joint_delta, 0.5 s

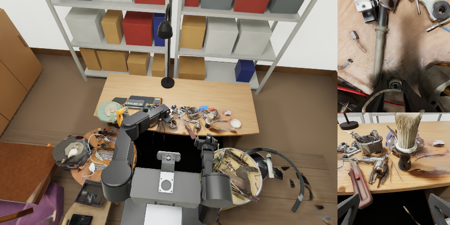R joints 5 4 -2 -105 -6 -1 32, 436 -230 78, 92 0 -39, -1 -100 -3, 99. L joints 65 -6 -89 40 72 -3 -61, 587 54 20, 14 -6 -99, -64 -77 -4, 25. Camera -190 -6 1283, 56 3 -83, 9 -100 2

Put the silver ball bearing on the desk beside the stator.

L522468525590512639444499
